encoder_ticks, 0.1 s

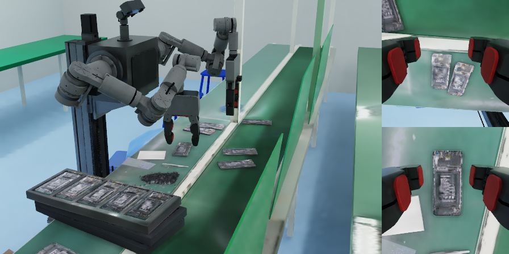R joints -35 115 -162 78 -127 92 -10, 230 109 42, -7 33 -94, 98 18 -1, 106. L joints -148 -61 126 -112 -71 133 -66, 387 442 120, 2 1 -100, 3 -100 -1, 106. Camera 943 -1739 836, -32 88 -34, 94 34 0
1647,3362,205,2933,603,3100,1934,106,359,1359,3482,770,1235,3556,1292,106

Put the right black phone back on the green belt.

1654,3363,199,2928,610,3095,1937,106,359,1359,3482,770,1235,3556,1292,106
